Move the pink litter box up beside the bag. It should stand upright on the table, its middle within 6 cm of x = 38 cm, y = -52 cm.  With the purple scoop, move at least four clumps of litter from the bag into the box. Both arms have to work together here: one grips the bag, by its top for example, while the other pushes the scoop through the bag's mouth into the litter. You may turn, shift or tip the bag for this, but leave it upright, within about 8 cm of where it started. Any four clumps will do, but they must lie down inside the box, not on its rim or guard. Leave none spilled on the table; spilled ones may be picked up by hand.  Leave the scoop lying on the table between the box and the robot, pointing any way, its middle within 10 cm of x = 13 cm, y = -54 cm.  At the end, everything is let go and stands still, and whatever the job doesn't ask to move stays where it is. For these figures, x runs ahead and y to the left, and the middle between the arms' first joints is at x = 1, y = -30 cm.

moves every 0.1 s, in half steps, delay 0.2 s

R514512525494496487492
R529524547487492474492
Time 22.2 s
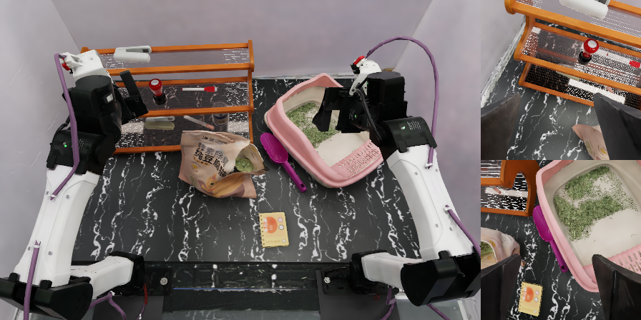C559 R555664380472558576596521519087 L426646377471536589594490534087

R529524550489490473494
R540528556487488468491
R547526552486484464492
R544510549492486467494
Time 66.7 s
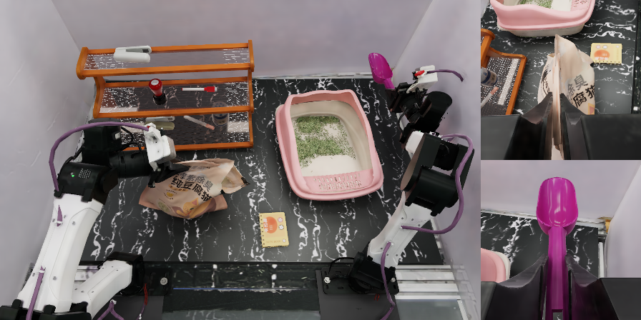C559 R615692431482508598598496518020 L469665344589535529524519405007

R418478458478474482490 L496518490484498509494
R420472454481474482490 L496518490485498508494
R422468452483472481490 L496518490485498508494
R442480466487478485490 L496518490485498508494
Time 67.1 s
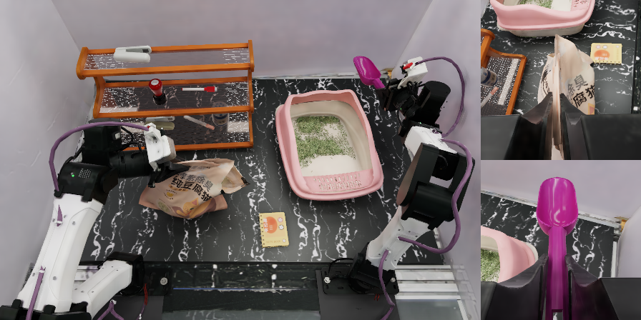C559 R604686426473519594595491529020 L469665344589535529524519405007

R442486463485478487490 L496518490485498508494
R437494457484476488490 L496518490485498508494
R429494448481474488490 L495518488485498508494
R419486441479470486490 L495518488484496506494
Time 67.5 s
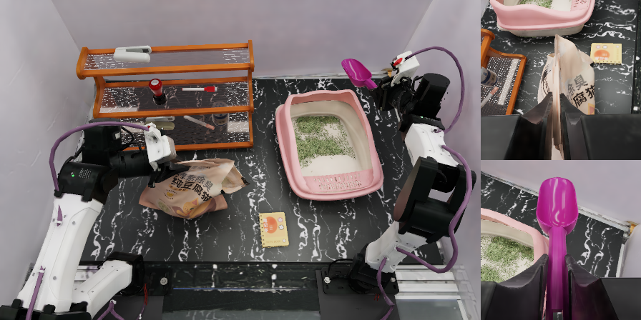C559 R596681419466526590591487538020 L469665344589535529524519405007

R417484435479468486490 L494518487486496505494
R417496432478468488490 L495518488486496505494
R423506427475468487490 L496518490487498504494
R430510423474468489490 L498518489489498502494
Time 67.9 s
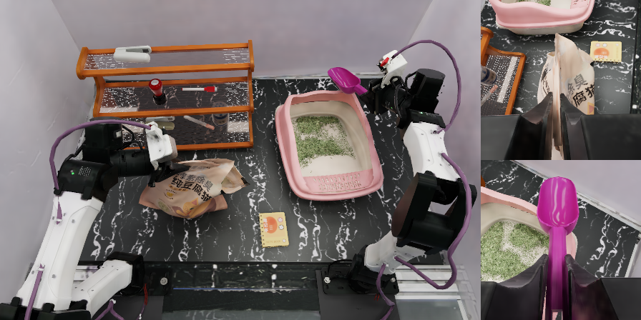C559 R585677411458536583585485550020 L469665344588537529524518405007

R430508420474468489490 L499516490489500499494
R448508439480474493490 L499516490490500501494
R448504437482474495490 L499516490490500501494
R447504432482474495490 L499516490490500501494
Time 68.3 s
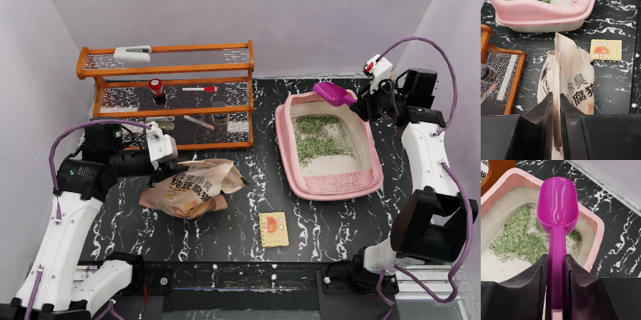C559 R576676401450547573577486562020 L469665344588538529524518405007

R440498422480470493490 L499516490490500501494
R446496438485474495490 L500516492490500501494
R445492436485474495490 L500516492490500501494
R444496435482474498490 L500514492490500501494
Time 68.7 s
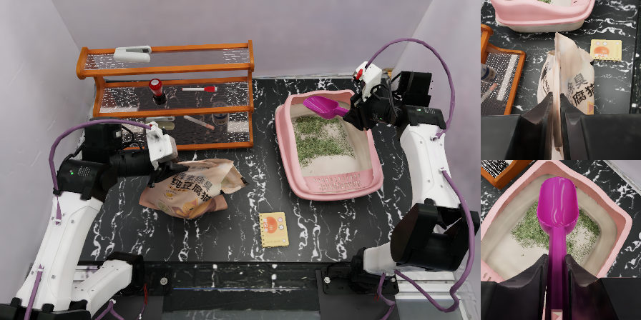C559 R569675391445554564570488570020 L469665344588538529524518405007

R434498425478470496490 L500514492490500501494
R430492420476468495490 L499514493490500501494
R429490416476468495490 L499514493490500501494
R430490417475468493490 L499514493492500500494
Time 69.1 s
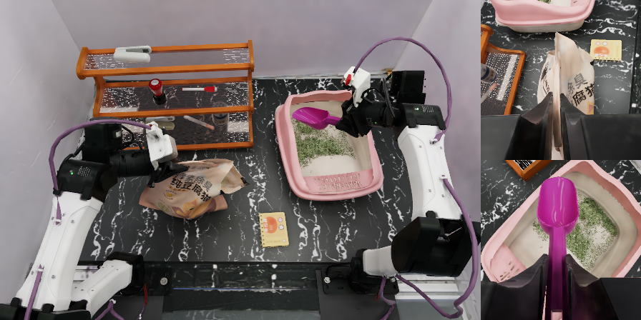C559 R561673382440559554562491578020 L469665344588538529524518405007

R435494416475470493490 L500512494493500501494
R437494416475470490490 L500512494493500501494
R442496418475470490490 L500512494493500501494
R447494415475470487490 L500512494493500501494
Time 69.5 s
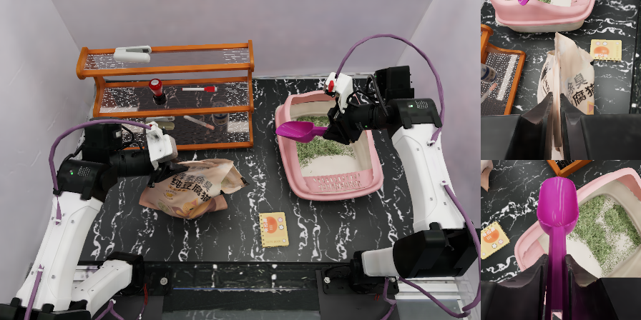C559 R550668371435565539548496587020 L469665344588538529524518405007

R453492416477472486490 L500512494493500501494
R461496422477474486490 L500512494493500501494
R474506442481480488490 L500512494493500501494
R483510451481484488490 L500510494493500501494
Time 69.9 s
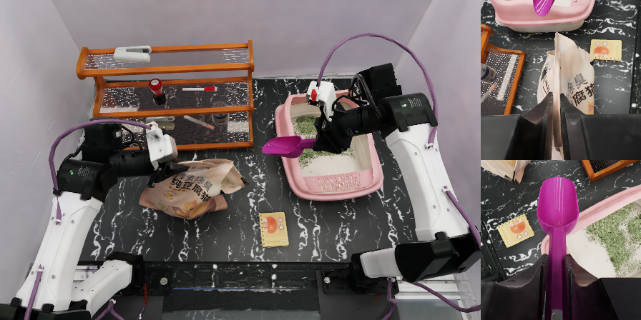C559 R541664359432569525535500594020 L469665344588538529524518405007

R488514460482486489490 L500510494494500500494
R486510461485484489490 L499510493494500500494
R487510465486486491490 L499508493
R489510473486488491490 L499510496494500500494
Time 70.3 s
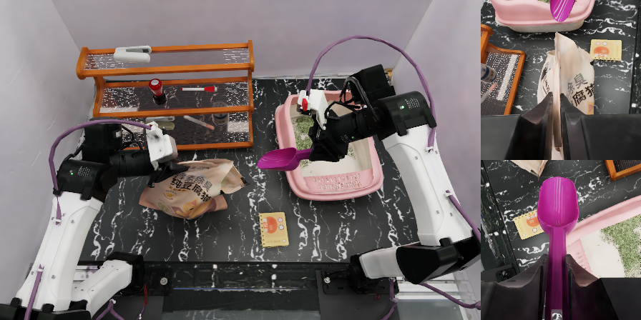C559 R538662351433573517527503596020 L469665344588538529524518405007

R491510478486490491490 L500506497494500500494
R491510481488490492490 L500506497494500500494
R491512484488490492490 L500506497494500500494
R491516484488490492490 L500506497494500500494
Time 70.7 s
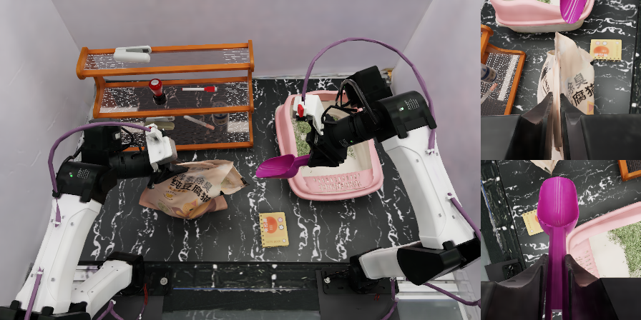C559 R537661346434574512523504597020 L469665343588538530524519405007

R491514487488490492490 L500506497494500500494
R493516493489492494490 L500506497494500500494
R494516497489494494490 L500506497494500500494
R496518501490496495490 L500506497494500500494
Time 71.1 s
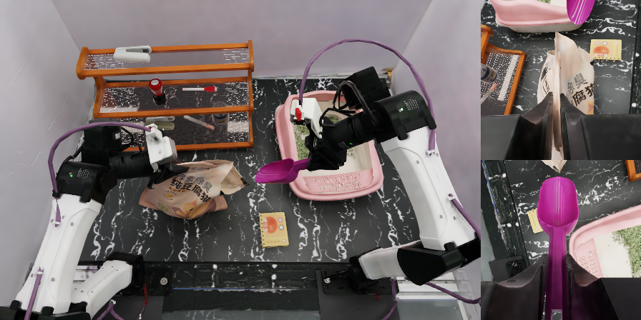C559 R536660344435575509520505598020 L469665343588538530524519405007

R494518503490496495490 L500506497494500500494
R494516503490496495490 L500506497494500500494
R494516503490496495490 L500506497494500500494
R496514504493496495490 L500506497494500500494
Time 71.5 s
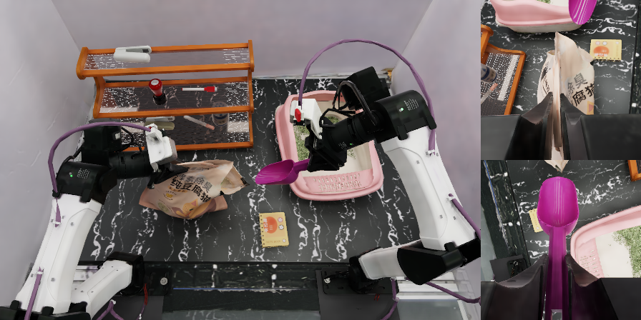C559 R536660343435576508519506598020 L469665343588538530524519405007

R497510503 L500506497494500500494
L500506497494500500494
L500506497494500500494
L500506497494500500494
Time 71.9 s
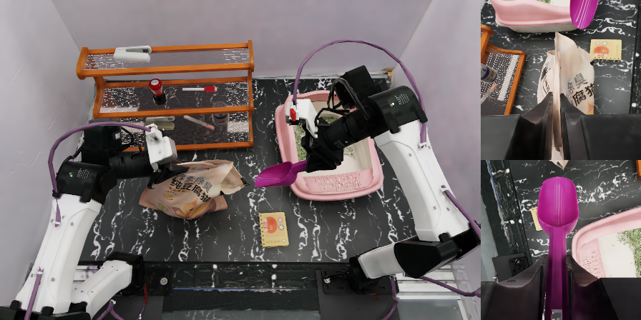C559 R535662344437577504518509598020 L469665343588538530524519405007

L500506497494500500494
L500506497494500500494
R494498500501504499490 L500506497494500500494
R489498502502506496490 L500506497494500500494
R484498503502508496490 L500506497494500500494
R481498509504512496490 L500506497494500500494
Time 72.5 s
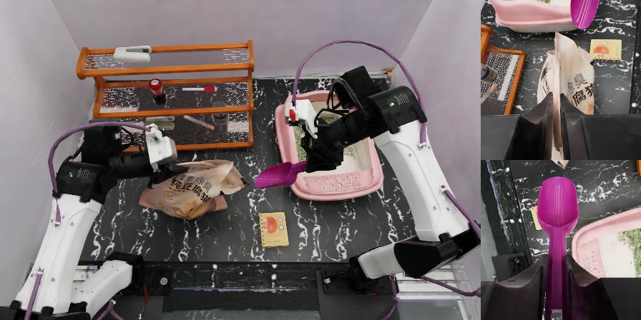C559 R535663343437578504517509598020 L469665343588538530524519405007

R484498515504514496490 L500506497494500500494
R481498515504514496490 L500506497494500500494
R482498513503512497490 L500506497494500500494
R480496513504512499490 L500506497494500500494
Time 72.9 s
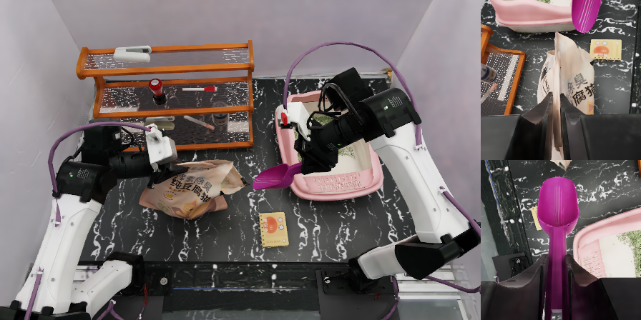C559 R533663343440580505518508598020 L469665343588538530524519405007

R480496513504512499490 L500506497494500500494
R478498515504512499490 L500506497494500500494
R478498515504510499490 L500506497494500500494
R477498516504510499490 L500506497494500500494
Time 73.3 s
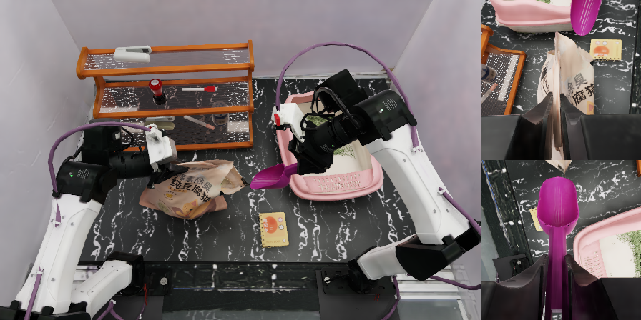C559 R530663342442581507521506598020 L469665343588538530524519405007

R475498517504510499490 L500506497494500500494
R475498517504510499490 L500506497494500500494
R474498516504512499490 L500506497494500500494
R477498516506510497490 L500506497494500500494
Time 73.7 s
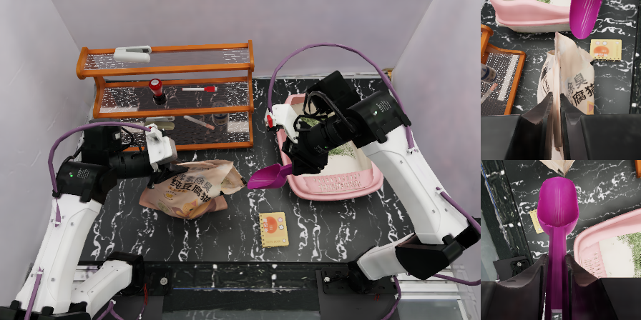C559 R528662342444582509522504597020 L469665343588538530524519405007

R475500514506510497490 L500506497494500500494
R477502516506508497490 L500506497494500500494
R477504516504508499490 L500506497494500500494
R475504517506508500490 L500506497494500500494
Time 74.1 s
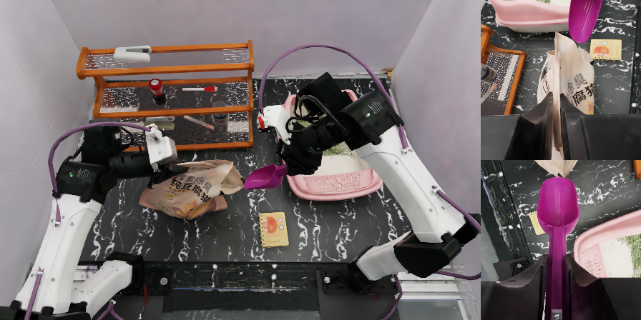C559 R525663342446584510523502597020 L469665343588538530524519405007

R475504517506510500490 L500506497494500500494
R474502516507510499490 L500506497494500500494
R474504516507510499490 L500506497494500500494
R474506516506510497490 L500506497494500500494
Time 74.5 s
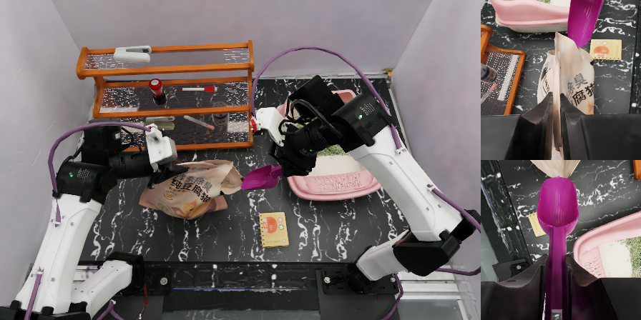C559 R522663341448585512523501597020 L469665343588538530524519405007

R475504517506510500490 L500506497494500500494
R475504517506508500490 L500506497494500500494
R475502517506508500490 L500506497494500500494
R474502516506508500490 L500506497494500500494
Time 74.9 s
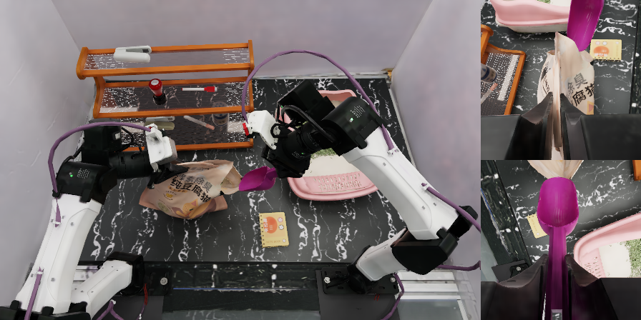C559 R520665341450586513524499597020 L469665343588538530524519405007

R472504514504508499490 L500506497494500500494
R473504511504508499490 L500506497494500500494
R473506511504508499490 L500506497494500500494
R474508513504510499490 L500506497494500500494
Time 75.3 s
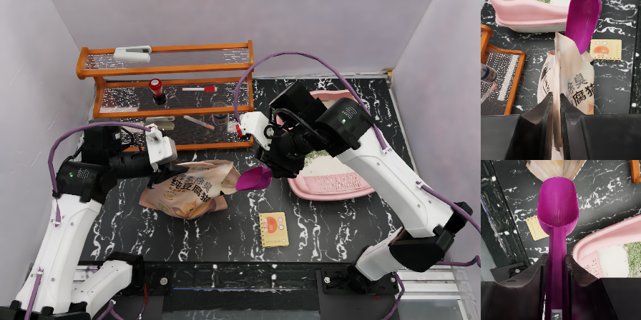C559 R517665341452586515524497597020 L469665343588538530524519405007

R477508513503510497490 L500506497494500500494
R475508514503512497490 L500506497494500500494
R477510516502512496490 L500506497494500500494
R478510515502512496490 L500506497494500500494
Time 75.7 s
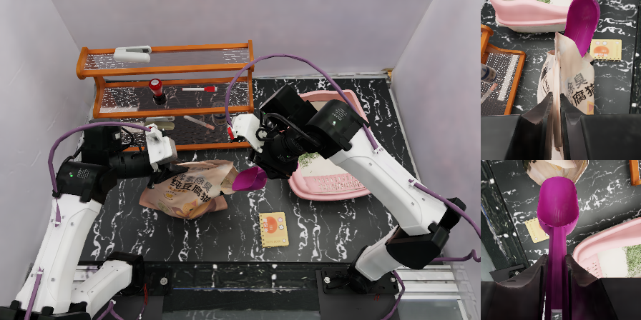C559 R514666341454587516525495597020 L469665343588538530524519405007

R480510513500512497490 L500506497494500500494
R480510513501512499490 L500506497494500500494
R481508512501512499490 L500506497494500500494
R478510512503512497490 L500506497494500500494
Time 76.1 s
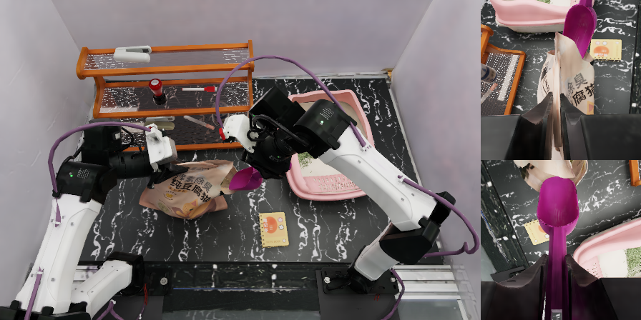C559 R511668342457588517526494596020 L469665343588538530524519405007

R481508512501510499490 L500506497494500500494
R481508512501510499490 L500506497494500500494
R482508513501510499490 L500506497494500500494
R480508510500510497490 L500506497494500500494
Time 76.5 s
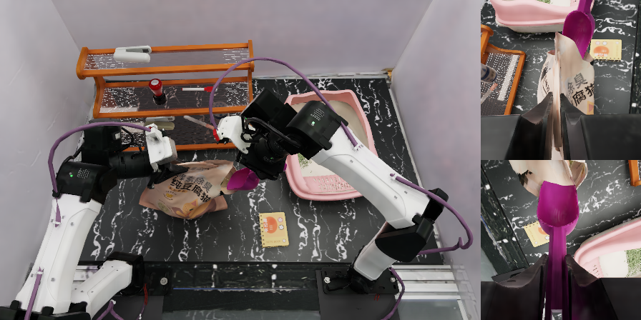C559 R509669342459589518528493596020 L469665343588538530524519405007

R483508510501510499490 L500506497494500500494
R485508511502510496490 L500506497494500500494
R487510509502510496490 L500506497494500500494
R483510510502510496490 L500506497494500500494
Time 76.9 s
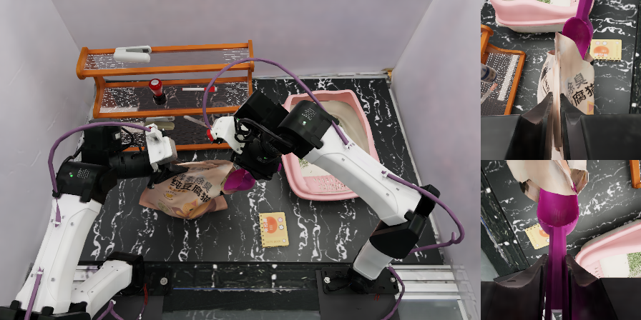C559 R507670343460590518529493596020 L469665343588538530524519405007

R483514510502510496490 L500506497494500500494
R484514512502510496490 L500506497494500500494
R484512512502510496490 L500506497494500500494
R483514510502510496490 L500506497494500500494
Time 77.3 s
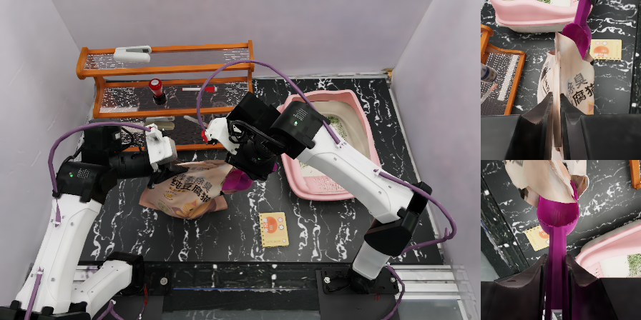C559 R504671343462591519530492595020 L469665343588538530524519405007

R483514510502510496490 L500506497494500500494
R487512509503508497490 L500506497494500500494
R490510509501508499490 L500506497494500500494
R490512509501508499490 L500506497494500500494
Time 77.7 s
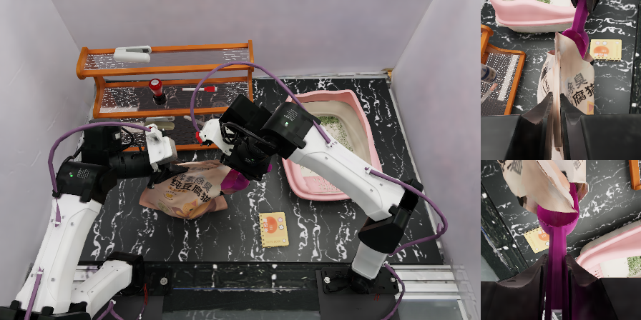C559 R502672344464591520530491595020 L469665343588538530524519405007

R490514509500508500490 L500506497494500500494
R487514509500506500490 L500506497494500500494
R487516509500506500490 L500506497494498500494
R485518508 L500506497494498500494
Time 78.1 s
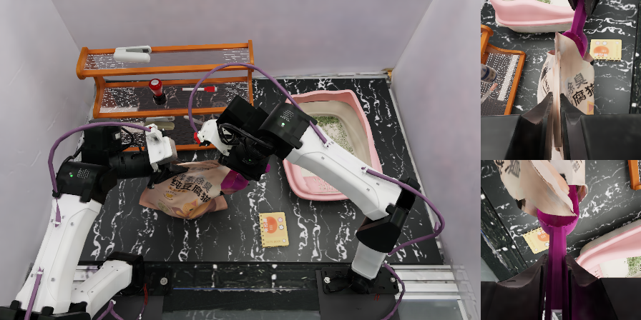C559 R502673344465591521531490595020 L469665343588538530524519405007

R485518508 L500506497494498500494
R485520508500506500490 L500506497494500500494
R485522511499506499490 L499506499494500500494
R485524511499506499490 L500506497494500500494
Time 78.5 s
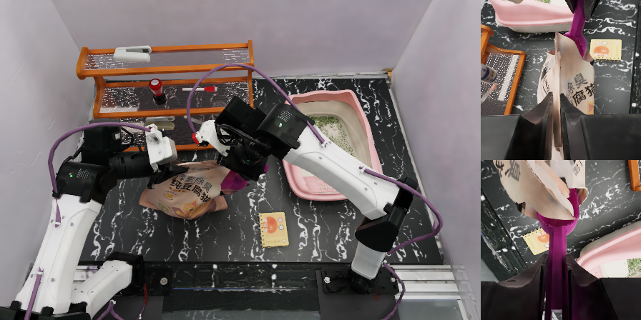C559 R501674344465591521531490595020 L469665343588538530524519405007

R487522509499506499490 L500506497494500500494
R490518507499506499490 L500506497494498500494
R490518507499506499490 L500506497494498500494
R490518507499506499490 L499506499494498500494
